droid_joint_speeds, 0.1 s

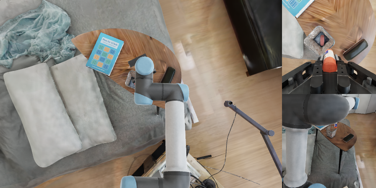R joints -228 -64 82 -108 -90 -28, 543 -396 192, 1 0 -100, -33 -94 0, 25. Camera 401 -231 1361, 8 -8 -99, -71 -70 0

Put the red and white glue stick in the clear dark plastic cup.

[0.06, 0.06, -0.09, 0.03, 0.00, 0.06, 1.00]
